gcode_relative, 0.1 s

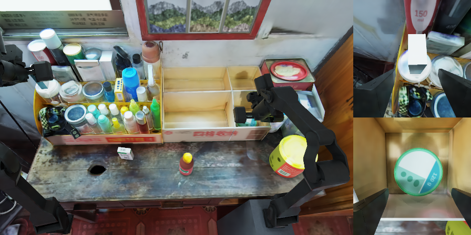R 361 -353 128, 24 0 -97, 1 -100 0, 85. L 439 473 320, 60 11 -79, 18 -98 -1, 58. Camera -88 -17 860, 54 -2 -84, -3 -100 1

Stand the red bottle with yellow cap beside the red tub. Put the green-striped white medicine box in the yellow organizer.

T1 G91 G1 X-1.1 Y-0.2 Z5.9 A0.0 B0.0 C0.0 S86.0
T2 G91 G1 X-3.4 Y-0.7 Z3.1 A0.0 B0.0 C0.0 S62.8
